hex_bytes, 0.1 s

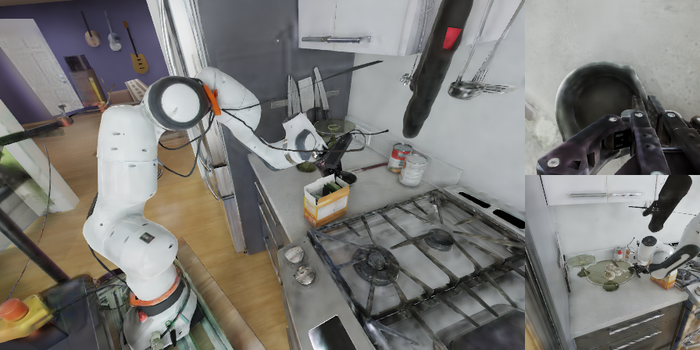R 260 544 696, 55 83 -5, -61 36 -71, 8. Camera 589, -6 56 83, 99 10 0

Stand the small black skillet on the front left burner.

800800800800800800FFF
